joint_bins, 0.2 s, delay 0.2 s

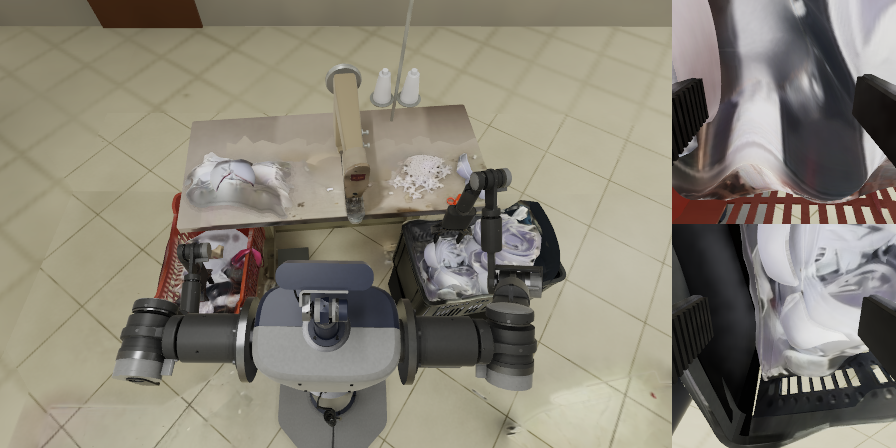R joints -59 64 89 -103 34 136 11, 438 -409 -11, -8 3 -100, 0 -100 -3, 74. L joints -88 -90 85 -98 0 101 -84, 331 517 -286, -8 1 -100, 100 -2 -8, 73. Camera -177 -26 1200, 49 1 -87, 1 -100 -1

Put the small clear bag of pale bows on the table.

128 128 128 128 128 128 128 252 123 127 125 126 130 147 130 255
